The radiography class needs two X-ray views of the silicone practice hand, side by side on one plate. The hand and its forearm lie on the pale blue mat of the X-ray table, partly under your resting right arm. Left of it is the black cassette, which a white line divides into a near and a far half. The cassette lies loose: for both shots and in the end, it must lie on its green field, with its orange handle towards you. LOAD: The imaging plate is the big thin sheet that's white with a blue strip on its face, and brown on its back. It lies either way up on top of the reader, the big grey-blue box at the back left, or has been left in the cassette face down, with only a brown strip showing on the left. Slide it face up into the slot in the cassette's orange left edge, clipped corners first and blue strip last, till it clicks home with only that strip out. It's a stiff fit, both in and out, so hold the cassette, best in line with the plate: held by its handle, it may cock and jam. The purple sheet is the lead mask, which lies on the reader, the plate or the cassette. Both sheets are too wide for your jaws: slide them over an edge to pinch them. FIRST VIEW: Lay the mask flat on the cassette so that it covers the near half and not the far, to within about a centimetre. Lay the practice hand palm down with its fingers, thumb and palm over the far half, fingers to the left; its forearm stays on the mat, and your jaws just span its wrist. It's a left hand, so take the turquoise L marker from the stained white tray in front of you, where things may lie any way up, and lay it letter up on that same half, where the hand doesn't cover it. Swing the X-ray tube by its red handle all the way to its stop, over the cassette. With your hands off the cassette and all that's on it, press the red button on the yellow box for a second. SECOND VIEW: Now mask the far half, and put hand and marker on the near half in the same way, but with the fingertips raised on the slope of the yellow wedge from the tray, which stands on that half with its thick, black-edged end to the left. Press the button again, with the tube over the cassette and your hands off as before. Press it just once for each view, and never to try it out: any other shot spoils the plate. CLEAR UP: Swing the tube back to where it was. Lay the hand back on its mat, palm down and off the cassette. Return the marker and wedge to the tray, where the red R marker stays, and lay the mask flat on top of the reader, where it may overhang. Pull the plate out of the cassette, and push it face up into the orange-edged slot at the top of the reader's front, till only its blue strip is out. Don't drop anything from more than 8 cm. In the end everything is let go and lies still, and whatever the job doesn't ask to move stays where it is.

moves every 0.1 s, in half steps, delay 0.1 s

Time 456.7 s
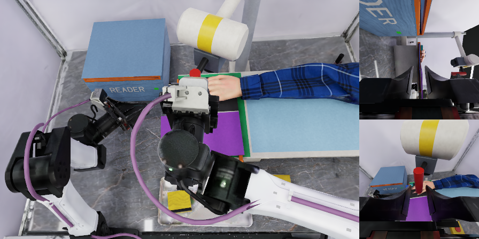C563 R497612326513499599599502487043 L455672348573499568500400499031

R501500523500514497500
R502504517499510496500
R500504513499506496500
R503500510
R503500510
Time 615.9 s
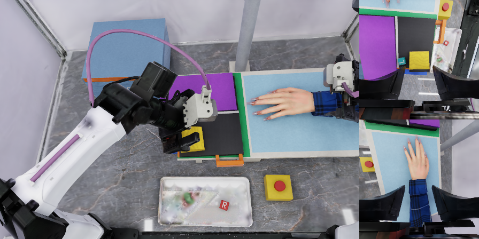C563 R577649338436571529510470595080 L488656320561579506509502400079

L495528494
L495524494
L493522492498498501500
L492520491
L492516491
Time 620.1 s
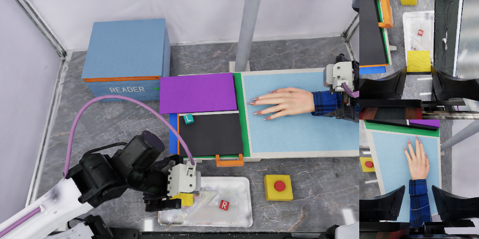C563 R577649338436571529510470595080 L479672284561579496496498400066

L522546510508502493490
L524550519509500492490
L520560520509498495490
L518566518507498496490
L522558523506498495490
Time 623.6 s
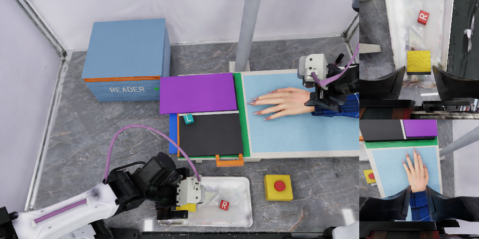C563 R559648341439573531520477595043 L480698286561579498497500400079

R382464538499588514500 L487456488495502507500
R381478534498592520500 L488430492502506499500
R378478533501594523500 L489412494511510491500
R380478529507596526500 L477420491524516479500
R380472529511598528500 L470432486536526472500
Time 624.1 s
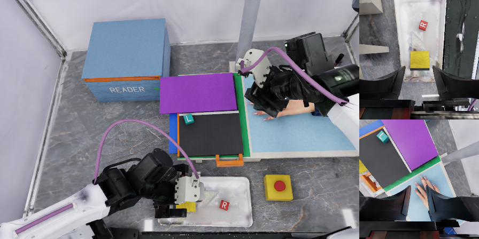C563 R530650339450574544554487583043 L481685286565576502495506400079

R380474529515598529500 L458446488544528465500
R379480530516596531500 L450464490547530465500
R380492532517594533500 L448478497546528468500
R378490533520592536500 L456478504549528468500
R383484527524580534500 L466476513555526469500
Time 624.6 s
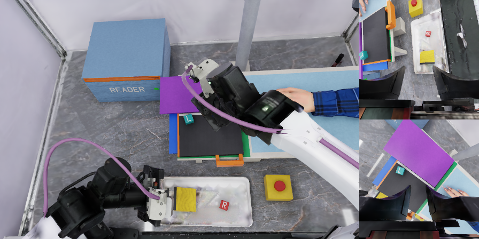C563 R500658334468572562585493552043 L471671289585550519494545411079

R388482520526568536500 L474474519559526468500
R429470524525552529500 L482468531563524469500
R468458533524540524500 L488458544570524468500
R494446542521532521500 L488454566576522472500
R505438546521526519500 L488456581579522475500
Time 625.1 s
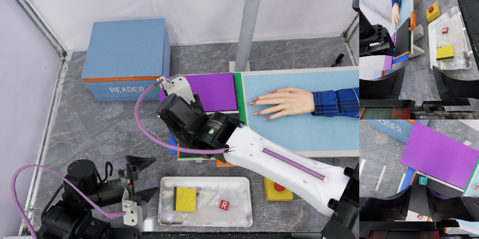C563 R488662331475569568593496538043 L465665298591528530501572430079

R504440541520522517500 L482470608579518482500
R503442540519520516500 L479480626582514491500
R502448536517516514500 L482482639590510497500
R505464525513512510500 L488472645600508503500
R505482512508506503500 L494464653605510505500
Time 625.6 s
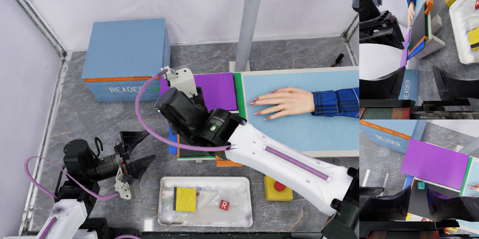C563 R487656336477561576596501529043 L461669323594512532505589455079

R504492502 L498462663609512507500
R505496496 L500464669596514507500
R503498495 L502464662585514506500
R502500493 L501460597563510506500
R502500493 L502464536542508503500
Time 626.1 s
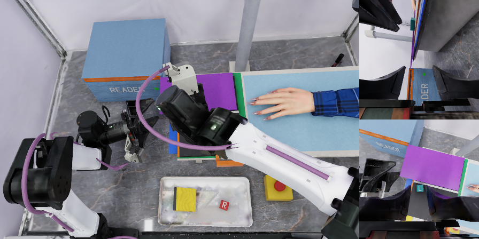C563 R488655337478560577596501527043 L462669350596502529501599490079

R502500493 L500476497523504502500
R502502493 L499490493511504501500
R500506494 L497498497
R500510494 L497504497
R499512496 L497506500
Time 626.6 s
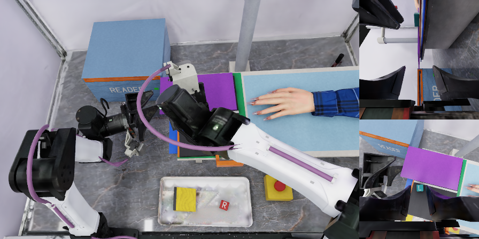C563 R488654337477559577596501527043 L463665350596499527500600500079

R500510497 L496506501
R499506498 L496506501
R499506498 L496506501
R499506498 L496506501
R499506498 L496506501
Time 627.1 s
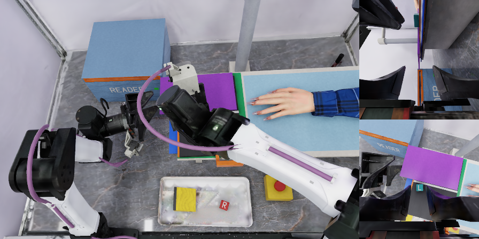C563 R488654337477559577596501528043 L463666350596500527500600501079

R499506498 L498504501
R499506498
R500506500
R502504499
R502504499
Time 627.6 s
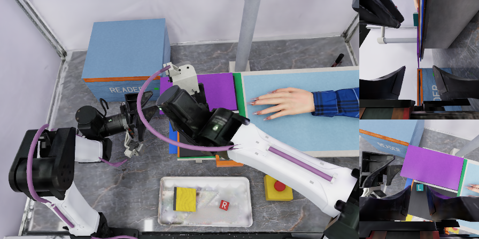C563 R488654336477560577596501528043 L462666350596500527500600500079

R500504500
hold
hold
hold
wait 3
R503514500 L500500500501500502460
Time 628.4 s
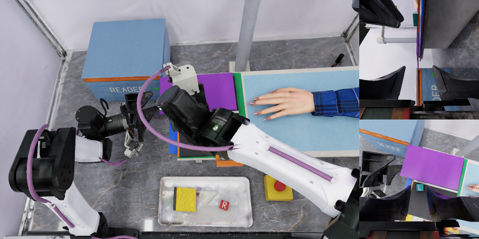C563 R488655336477560577596501528043 L462666350596500527500600500074

R503526500501500502500 L500500500501500502460
R503526500 L500500500500500500467
R498520504 L500496500502500499494
R492500509505500509500 L500494500
R489494512508500512500 L500494500
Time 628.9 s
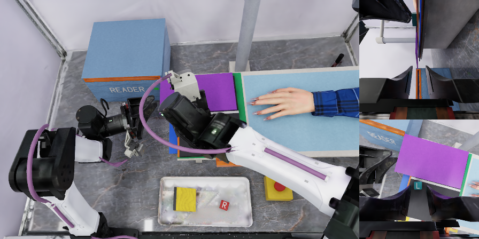C563 R489661335479563575596498529043 L462666350596500527500600500036

R492500509505500509500
R497502508505500506500
R497500508505502506500
R497502508505502506500
R497498508505502506500 L500504500
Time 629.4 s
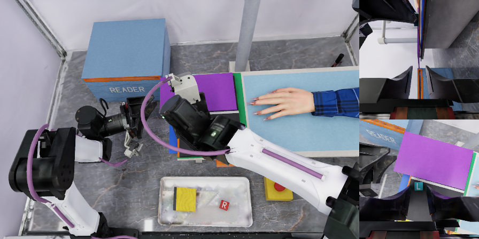C563 R489665335478563575596498529043 L462666350596499527500600501036

R497494508505502506500 L500504500
R495488510507502508500
R497488508505502506500
R497488508505502506500
R497488508505502506500
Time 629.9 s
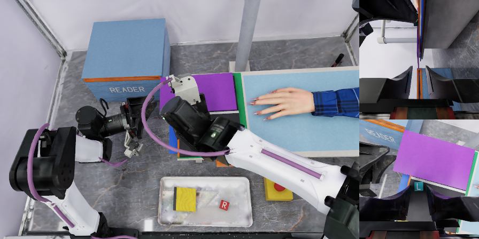C563 R489665335478562575596499529043 L462666350596499527500600500036

R498490507505502506500
R498490507504502505500
R501490504
R503490503
R503490503
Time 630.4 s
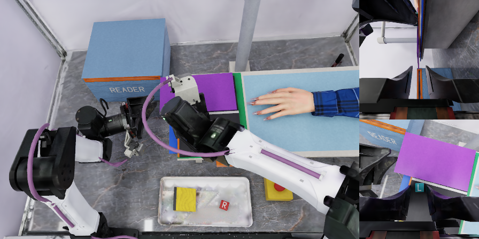C563 R489665336477561576596500529043 L462666350596499527500600500036

R503490503
R503492503
R503492503
R501492502
R501492502
R500494500
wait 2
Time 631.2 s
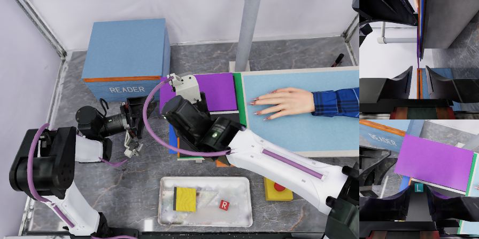C563 R489664336477560576596500528043 L462666350596499527500600500036

hold
R500498500500500500470
R500498500500500500470
R500500500500500500478
R499498498500500500491
R499500498500500500491
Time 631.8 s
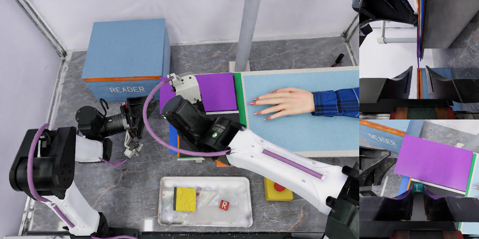C563 R489664336477560576596500528023 L462666350596499527500600500036

R500498500500500500491
R500500500
R499500498
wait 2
R502456490
R504414480
R506416452497502500490
R513440426
R518486398493504498490
R516518418492504494490
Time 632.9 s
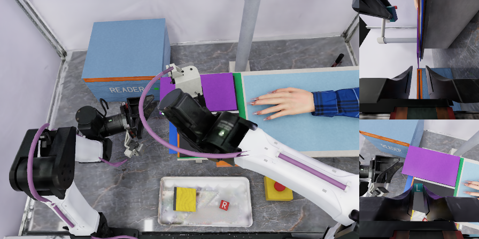C563 R489648329475557578596503528023 L462666350596499527500600500036

R520538422491506492490
R521542424492506491490
R524540411494506490490
R518528426496504493490
R518526426497506497490
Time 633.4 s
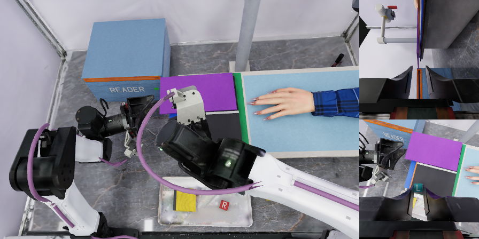C563 R490649313475560576596503529023 L462666350596500527500600500036

R521534426499508498490
R524546414499508496490
R517542430499506496490
R517558446499508496490
R521578461499512493490
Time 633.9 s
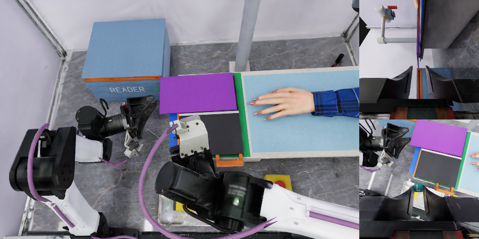C563 R491651299473558577596506529023 L462666350596500527500600500036

R523602456499512493490
R511580464500508494490
R511580472502508499490
R513578484501510502490
R517600483502510499490
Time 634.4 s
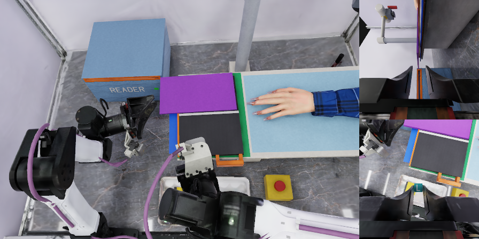C563 R494664293479560577597502525023 L462666350596500527500600500036

R514582483502506499490
R513582484
R514586485503506503490
R520592486
R517594486
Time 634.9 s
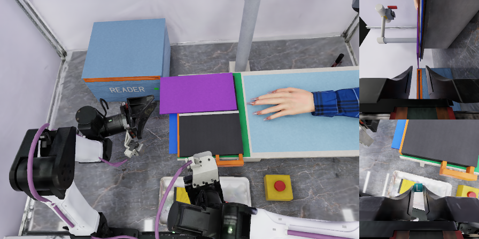C563 R498679290481561577597502523023 L462666350596500527500600500036

R511586491
R508576493
R509576495
R510570497500502494490
R513568497501502492490
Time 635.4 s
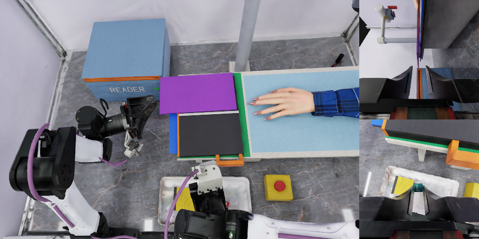C563 R498688289479560577597505522023 L462666350596500527500600500036

R516558497501500492490
R517550496501500489490
R520544496501500489490
R517546496501500489490
R517552496501500489490
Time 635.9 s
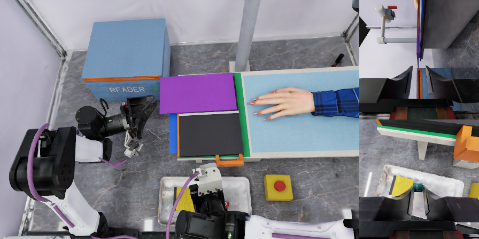C563 R498691289479560577597507522023 L462666350596500527500600500036

R520552496500500487490
R523552496501500486490
R523552496501500486490
R523554496501500486490
R525552495500500484490
